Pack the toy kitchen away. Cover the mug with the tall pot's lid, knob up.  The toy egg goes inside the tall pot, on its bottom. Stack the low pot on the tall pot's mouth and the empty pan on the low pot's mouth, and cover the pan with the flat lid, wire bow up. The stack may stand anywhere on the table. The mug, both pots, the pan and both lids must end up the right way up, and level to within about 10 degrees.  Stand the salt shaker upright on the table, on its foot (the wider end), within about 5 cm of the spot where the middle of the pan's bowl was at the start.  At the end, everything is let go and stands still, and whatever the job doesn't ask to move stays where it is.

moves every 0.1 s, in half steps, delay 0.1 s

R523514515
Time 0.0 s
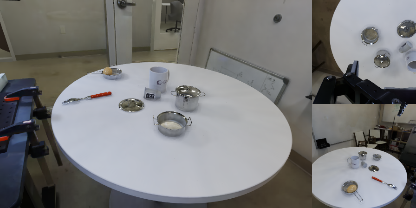C531 R474489374532595497447521582088e340417341

R548526529501500502500
R585554553501500506500
R615578572502502513500
R635604586502504517500
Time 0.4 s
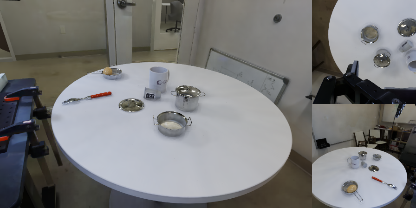C531 R481494378530595497446520582088e350415345

R646620590503504519500
R649630591503504519500
R648632589504504521500
R644634586503504519500
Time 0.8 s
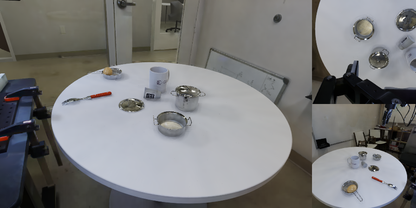C531 R499512390520598497445513582088e377414355

R642632585503504519500
R638636583503502519500
R635640580505500518500
R626644575504500521500
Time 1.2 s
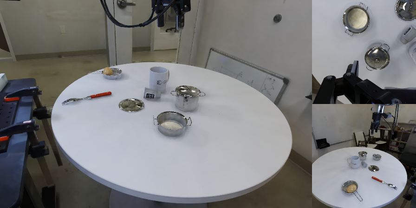C531 R516532401511599498446507584088e403424366

R619648572504500521500
R602640560503498519500
R588632550503498514500
R560610530503498510500
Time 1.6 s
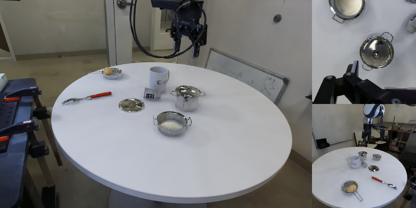C531 R530554409503600498446503584088e422440375

R537590520504498507500
R519552511503498505500
R511522508
R508500507
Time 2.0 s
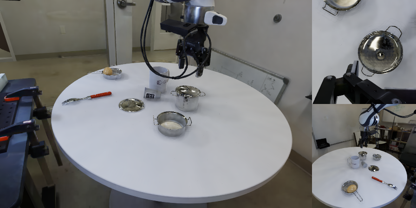C531 R534566411501600498446502584088e430450377

R504494504
R502494504
hold
R496502500
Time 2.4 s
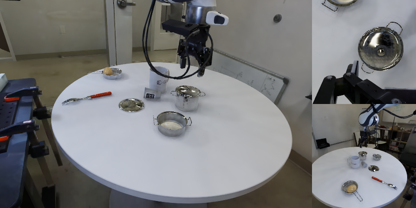C531 R535565412501600499445501584088e431451377

R496504500
R497504499
hold
hold
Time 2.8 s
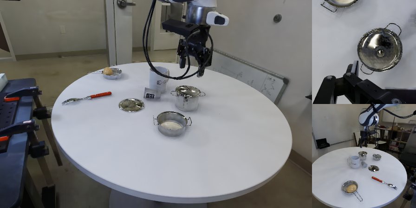C531 R535566412500600500445500584088e431451377

hold
hold
hold
R501516497500500500460
R501534497500500500460
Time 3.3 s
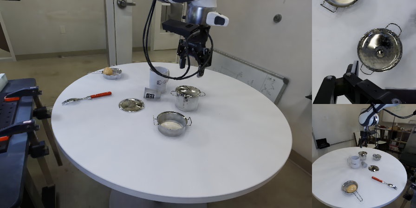C531 R535566412500600500445500584084e431452377

R503546496500500500460
R505554497502500499466
R509550500503500496475
R513546503502500495484
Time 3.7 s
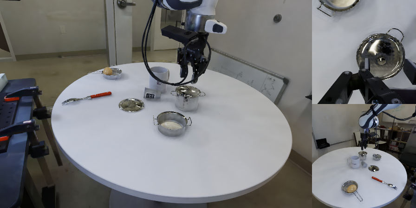C531 R533573411497600499445499584047e433454377

R513536504502500495494
R513530507502500495500
R514518506502500495500
R513510504503500492500
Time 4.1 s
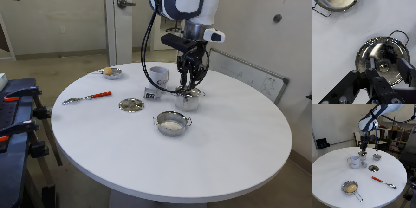C531 R533578411497600499445499584041e434457378

R513504504503500492500
R511502504502500495500
R508502503502500495500
R508502503
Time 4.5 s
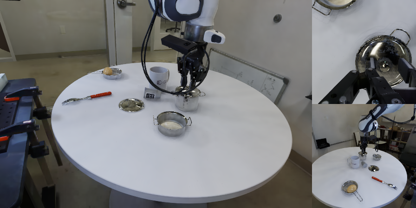C531 R534578411498600499445499584041e434458378

R508502503502500495460
R503504501501500497460
R499504498501500497463
R497504499500500500473
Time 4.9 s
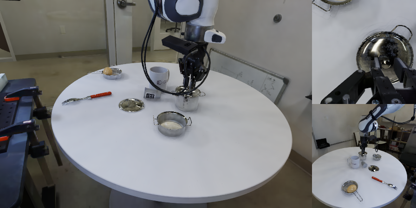C531 R536578411500600500445500584018e435458378

R495502498500500500482
R495500498500500500486
R495500498500500500486
R495500498500500500486
R495500498
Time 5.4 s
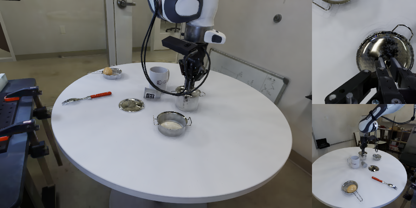C531 R536578411500600500445500584014e435458378

R495500498
R495500498
R495500498
R495500498
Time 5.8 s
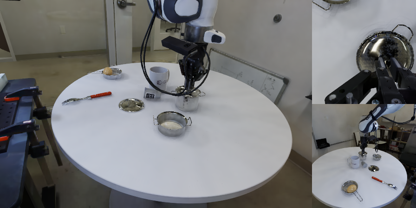C531 R536578411501600500445500584014e434458378

R495500498
R497500499
hold
hold
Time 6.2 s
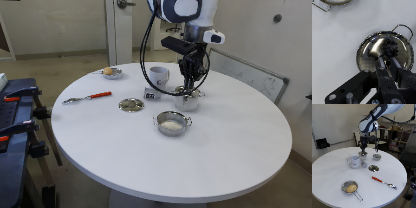C531 R535578411501600500445500584014e434457378

hold
R489476496
R481450494
R474424511
R472400532
R455390574
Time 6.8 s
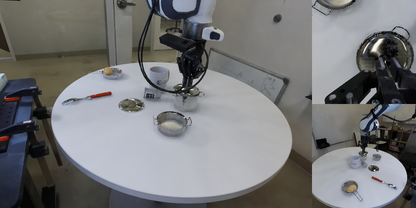C531 R533573412501600501445499583014e431453378

R438390608
R421404636
R413420647494504501490
R415444637494506501490
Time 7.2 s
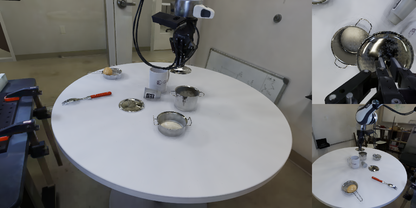C531 R523560432500600503443498582014e425446382

R420462621493506499490
R441488588493506499490
R458506564493506499490
R481526530494506496490
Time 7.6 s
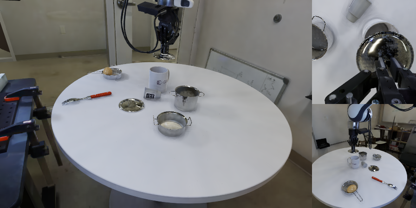C531 R510558450498600502443497582014e420444388

R501540511494506496490
R516532501496506496490
R523520502496506493490
R527506504496506493490
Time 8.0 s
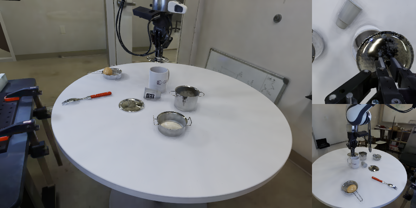C531 R506563451496600501443497582014e420445389

R529496503498506492490
R530492505498506492490
R530492505498506492490
R524492503496504493490
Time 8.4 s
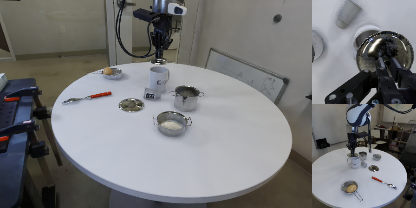C531 R508563451498600501445498583014e420445389

R520496503
R513500503
R506504504
R502504504
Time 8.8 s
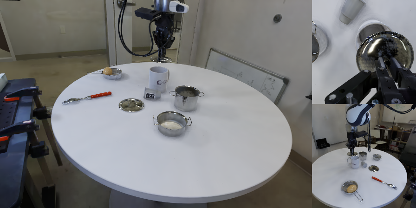C531 R510562451500600500446500584014e420446390

R497502504
hold
R496498500
R496498497
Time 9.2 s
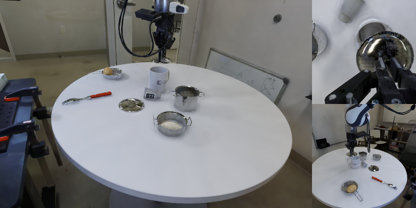C531 R510563452501600500445501584014e421447390

R498498496
R498498496
R496498497
R496498497
R496498497
R491502482
R486508467
R483520462
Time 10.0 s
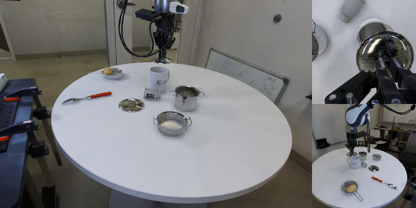C531 R510563451500600499446501584014e421447390

R481526463
R487528475
R490528485
R494518492
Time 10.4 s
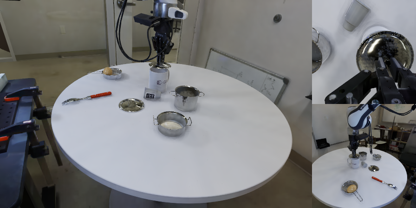C531 R508568447499600498447501585014e421446390

R497510495503496496490
R499506498503496496490
R501504497503496496490
hold
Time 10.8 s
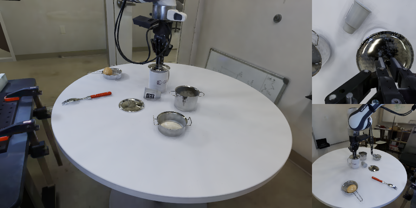C531 R508569446499600497446502584014e421446390

hold
hold
hold
R497502499
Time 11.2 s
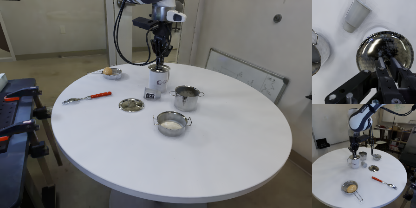C531 R508570447501600498446502584014e421446390

R497506499
R497506499
hold
hold
